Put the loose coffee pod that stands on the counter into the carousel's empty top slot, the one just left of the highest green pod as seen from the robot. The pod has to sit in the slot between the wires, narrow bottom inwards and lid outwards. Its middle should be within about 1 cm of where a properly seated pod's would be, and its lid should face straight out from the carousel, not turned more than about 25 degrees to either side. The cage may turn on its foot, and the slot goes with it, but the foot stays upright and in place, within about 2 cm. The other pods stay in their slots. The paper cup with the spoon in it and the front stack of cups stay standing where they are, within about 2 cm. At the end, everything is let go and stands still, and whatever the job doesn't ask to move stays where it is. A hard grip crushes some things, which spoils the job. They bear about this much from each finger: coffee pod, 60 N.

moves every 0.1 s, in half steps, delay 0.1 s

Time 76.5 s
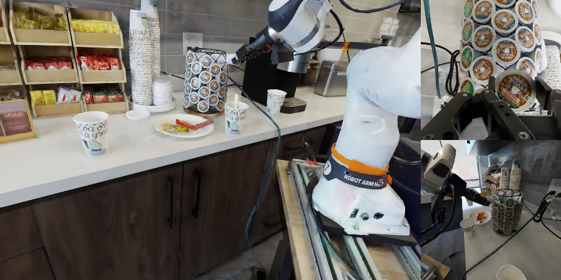C527 R524533484441562552434501425050e622446376

R500504500
R500504500
R500504500
hold
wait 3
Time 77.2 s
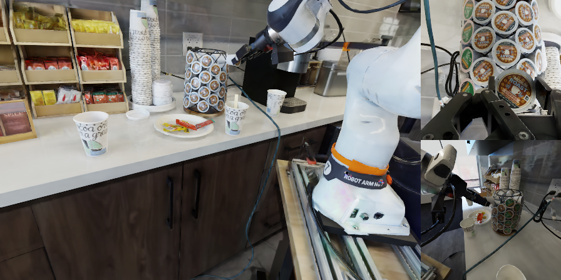C527 R524533485442563551434501425050e622445376

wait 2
R491504506
R482510517
R475512524
R472512527502502502490
R476506526
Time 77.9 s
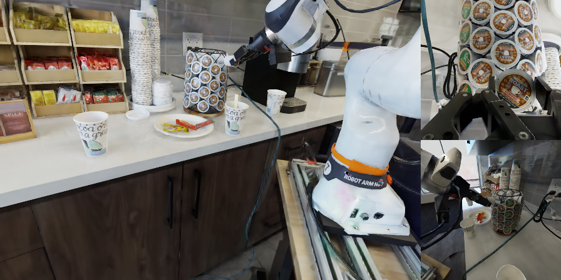C527 R522535486441564550435500424050e621445379

R481504523504504503490
R490500518504504501490
R495498513504504501490
R500496510506504501490
